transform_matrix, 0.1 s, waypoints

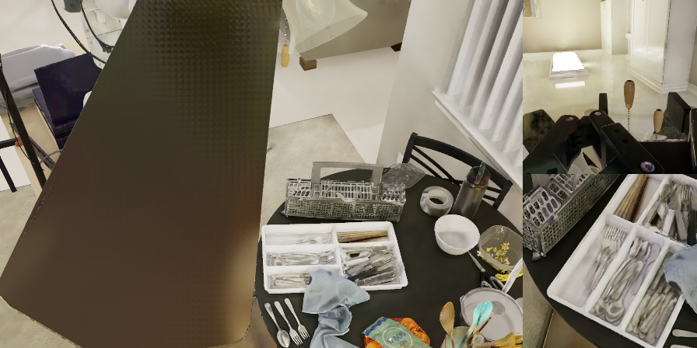R 564 38 1056, 100 3 0, -3 100 0, 59. Camera 1317 -355 1668, -58 37 -72, 54 84 0
matrix: -0.001 -0.028 1.000 0.564 0.002 1.000 0.028 0.038 -1.000 0.003 -0.001 1.056; gripper: 0.059

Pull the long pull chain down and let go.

done
